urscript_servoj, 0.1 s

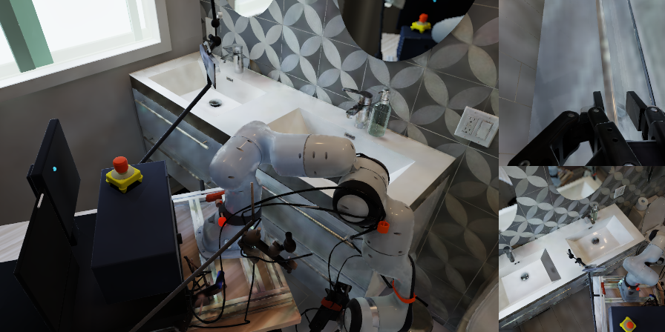R joints -39 75 -12 -102 56 102 -64, -134 -284 -338, 91 -11 -40, 29 -53 80, 30. Camera -777 182 802, 76 -20 -62, -25 -97 0
servoj([-0.6795, 1.3087, -0.2053, -1.7870, 0.9835, 1.7852, -1.1177])
rq_move(168)

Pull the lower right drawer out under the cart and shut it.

servoj([-0.6750, 1.3065, -0.2033, -1.7937, 0.9860, 1.7925, -1.1191])
rq_move(169)
